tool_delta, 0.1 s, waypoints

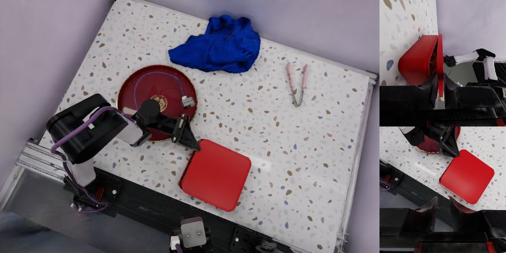R -3 557 -119, -14 57 81, 98 0 17, 32. L 23 677 81, 95 8 -32, 7 -100 -5, 14. Camera 757, 0 98 21, 100 0 0

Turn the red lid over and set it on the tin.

R500500500500500499501 L501499497501497499486
